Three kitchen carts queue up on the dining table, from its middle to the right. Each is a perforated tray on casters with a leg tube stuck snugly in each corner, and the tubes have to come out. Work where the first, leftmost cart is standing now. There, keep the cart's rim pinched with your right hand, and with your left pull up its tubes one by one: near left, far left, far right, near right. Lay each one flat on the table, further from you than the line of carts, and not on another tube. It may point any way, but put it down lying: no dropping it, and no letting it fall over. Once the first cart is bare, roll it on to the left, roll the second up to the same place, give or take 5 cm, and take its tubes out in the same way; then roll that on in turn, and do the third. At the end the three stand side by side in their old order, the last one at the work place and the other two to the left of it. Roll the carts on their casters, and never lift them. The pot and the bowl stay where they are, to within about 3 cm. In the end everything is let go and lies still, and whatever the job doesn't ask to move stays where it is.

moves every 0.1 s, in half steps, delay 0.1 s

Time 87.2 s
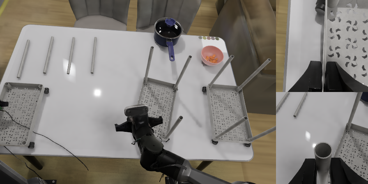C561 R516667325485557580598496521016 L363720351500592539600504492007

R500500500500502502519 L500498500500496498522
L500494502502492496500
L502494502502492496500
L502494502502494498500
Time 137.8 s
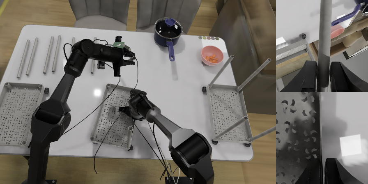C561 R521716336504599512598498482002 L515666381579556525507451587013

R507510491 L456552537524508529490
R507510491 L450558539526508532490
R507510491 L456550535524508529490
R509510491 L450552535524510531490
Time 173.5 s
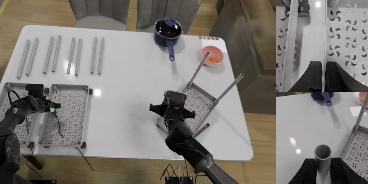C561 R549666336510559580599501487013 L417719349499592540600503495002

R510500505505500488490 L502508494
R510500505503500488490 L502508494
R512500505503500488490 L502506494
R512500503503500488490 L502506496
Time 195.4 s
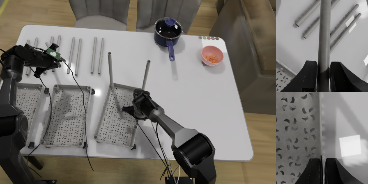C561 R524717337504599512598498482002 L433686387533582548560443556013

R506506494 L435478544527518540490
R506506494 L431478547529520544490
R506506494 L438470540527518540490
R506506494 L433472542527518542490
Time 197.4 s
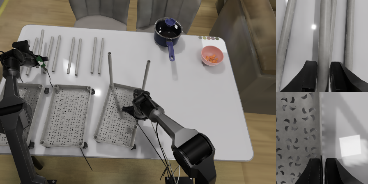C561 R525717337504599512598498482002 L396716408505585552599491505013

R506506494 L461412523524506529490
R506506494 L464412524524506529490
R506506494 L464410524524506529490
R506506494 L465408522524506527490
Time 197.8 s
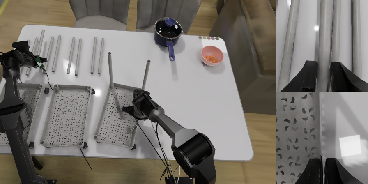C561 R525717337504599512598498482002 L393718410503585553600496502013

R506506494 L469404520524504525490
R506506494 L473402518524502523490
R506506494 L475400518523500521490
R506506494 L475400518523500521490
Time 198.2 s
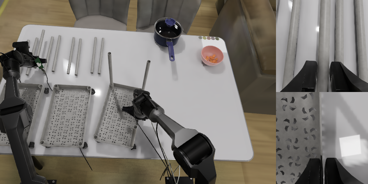C561 R525717337504599512598498482002 L392719410502584553600498500013

R506506494 L477398516523500519490
R506506494 L481406513519500517490
R506506494 L489426511515500511490
R506506494 L492454507509500507490
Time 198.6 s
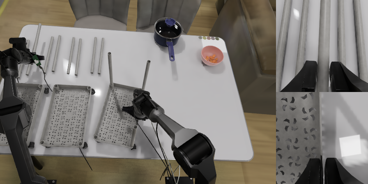C561 R525717337504599512598498482002 L389711412496581559600505499013

R506506494 L498478502
R506506494 L500492500
R506506494
R506506494
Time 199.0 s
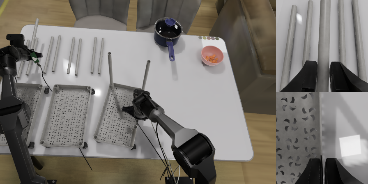C561 R525717337504599512598498482002 L388707413494579561600507499013

R506506494 L502504500
R506506494
R506506494
R506506494
R506506494
R506506494 L500528500496500498490
R506506494 L500558498492500497490
R506506494 L500584494488500495490
R506506494 L501602492484500493490
R506506494 L503596492484500493490
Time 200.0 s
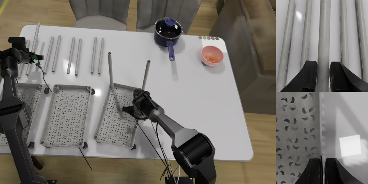C561 R525717337504599512598498482002 L388714412495581558600507499013

R506506494 L505582492486500493490
R506506494 L505568492488500493490
R506506494 L505546492492500495490
R506506494 L505532492494500496490
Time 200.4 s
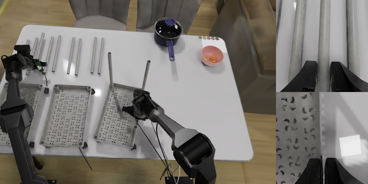C561 R525717337504599512598498482002 L389726411497585553600504499013

R506506494 L506520494494500496490
R506506494 L504512496
R506506494 L504508496498500496514
R506506494 L506510494496500496509
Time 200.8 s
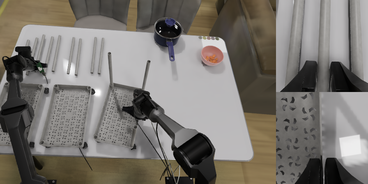C561 R525717337504599512598498482002 L389728410497585552600504499014

R506506494 L506510494496500496506
R506506494 L504506496
R506506494 L504506496
R506506494 L504506496
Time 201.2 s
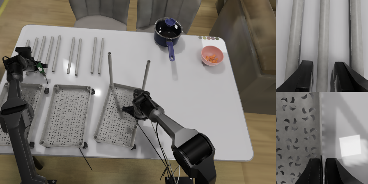C561 R525717337504599512598498482002 L389729410497586552600504499022

R506506494 L504498494500500498500
R506506494 L501488492
R506506494 L501472486508500499500
R506506494 L497458484516500501500
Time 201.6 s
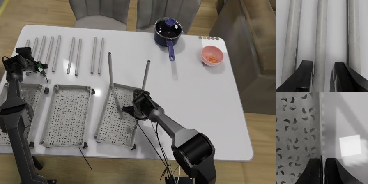C561 R525717337504599512598498482002 L390729408499586550600502499022

R506506494 L505446482517490491500
R506506494 L515440481515482479500
R506506494 L531446478508474467511
R506506494 L540454475501472460511
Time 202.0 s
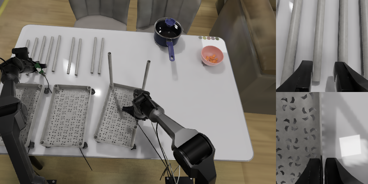C561 R525717337504599512598498482002 L392721405502583555600495504025

R506506494 L550462475495472458516
R506506494 L558468474491472456512
R506506494 L568474472485474455513
R506506494 L578478471483476455508
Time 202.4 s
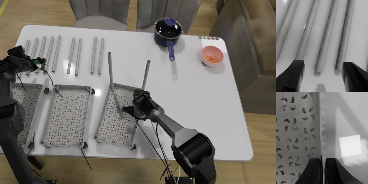C561 R525717337504599512598498482002 L399714401510583556594474521045

R506506494 L586480470481476453500
R506506494 L588480472479476453500
R506506494 L588480472479476453500
R506506494 L590480470477478455500
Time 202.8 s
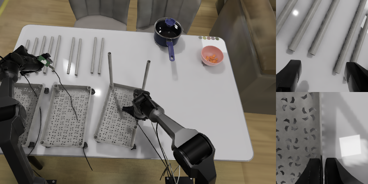C561 R525717337504599512598498482002 L412707398521583551582456538050

R506506494 L592480470475478456500
R506506494 L594480468475478454500
R506506494 L596480466473478454500
R506506494 L596478466473478454500
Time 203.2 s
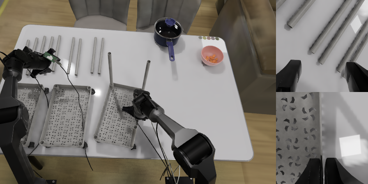C561 R525717337504599512598498482002 L425701394532582547564445553050

R506506494 L596478466471478454500
R506506494 L596476466471480454500
R506506494 L594476464471480452500
R506506494 L596476462469480452500
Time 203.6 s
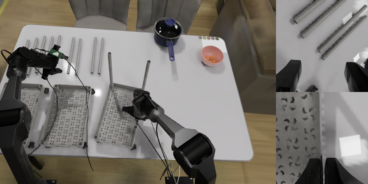C561 R525717337504599512598498482002 L439694391543579544542439567050

R506506494 L594474462469480452500
R506506494 L596474462467482452500
R506506494 L594472462467482452500
R506506494 L594470460465482452500
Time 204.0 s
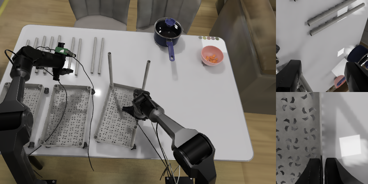C561 R525717337504599512598498482002 L451685388554573542518441579050

R506506494 L590470460465482452500
R506506494 L590468460465484452500
R506506494 L588468462463484452500
R506506494 L586466462461484452500
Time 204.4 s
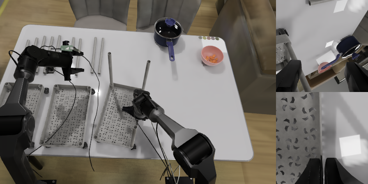C561 R525717337504599512598498482002 L463677384564565541495450586050

R506506494 L584466462461484450500
R506506494 L582466463461486450500
R506506494 L578468465461486450500
R506506494 L574468469459486453500
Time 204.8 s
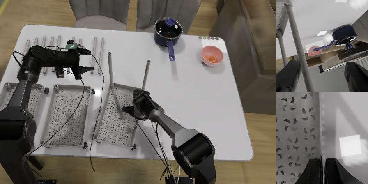C561 R525717337504599512598498482002 L474668381572556540476466591050

R506506494 L570470473459486453500
R506506494 L565470476459486451500
R506506494 L547486483470490464500
R506506494 L531500490478496475500
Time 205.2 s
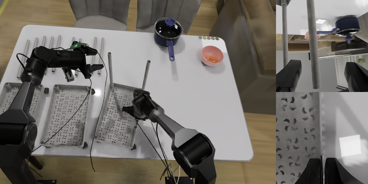C561 R525717337504599512598498482002 L482660378579547540462487591050

R506506494 L522510495485500485500
R506506494 L518514495487502487500
R506506494 L518514495487504489500
R506506494 L518514495487504489500
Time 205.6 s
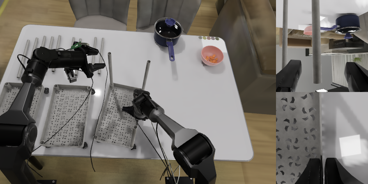C561 R525717337504599512598498482002 L483659378580545541459491591050

R506506494 L516514495489504491500
R506506494 L510514495492504495500
R506506494 L508512495494504496500
R506506494 L504508496
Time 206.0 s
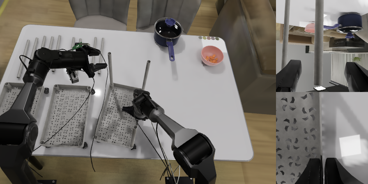C561 R525717337504599512598498482002 L485659378581543539459495591050

R506506494 L502504496
R506506494
R506506494
R506506494
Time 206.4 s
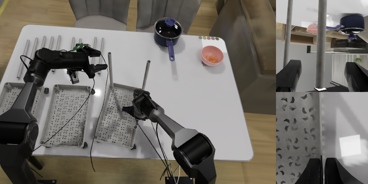C561 R525717337504599512598498482002 L485660377582543538460497591050

R506506494
R506506494 L523498509
R506506494 L543498517
R506506494 L539496517
R506506494 L531496518502496502490
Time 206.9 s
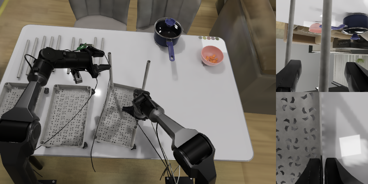C561 R525717337504599512598498482002 L490660377583543535462499592050

R506506494 L522494523504494502490
R506506494 L511492519504494502460
R506506494 L503492516504496502460
R506506494 L497492512504496504475
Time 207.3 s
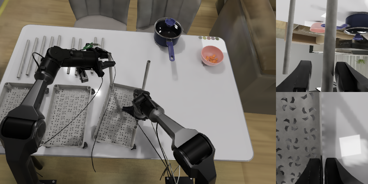C561 R525717337504599512598498482002 L494661379583543535461500592020

R506506494 L497492508504496504488
R506506494 L496492506504496502488
R506506494 L496492506504496502488
R506506494 L498486504
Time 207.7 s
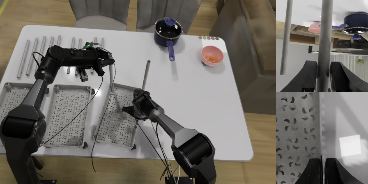C561 R524717337504599512598498482002 L494661380583543536461499592013

R506506494 L498478502
R506506494 L498468502
R506506494 L498456500
R508506495 L498448500
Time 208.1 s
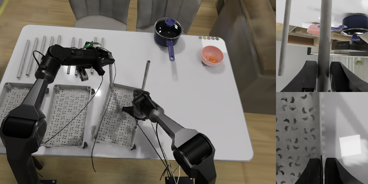C561 R524717337504599512598498482002 L494660381582545536460499592013

R508506495 L500446498
R508506495 L498464496
R508506495 L498480498
R508506495 L496490498
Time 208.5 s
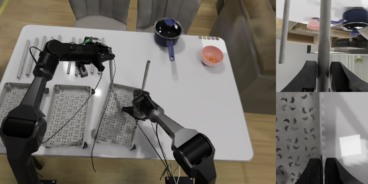C561 R524717337504599512598498482002 L494654381582544537460498592013

R508506495 L496490498
R508506495 L496492500
R508506495 L496492500
R508506495 L496492500
R508506495 L496492500
R508506495 L498494500
R508506495 L500496500
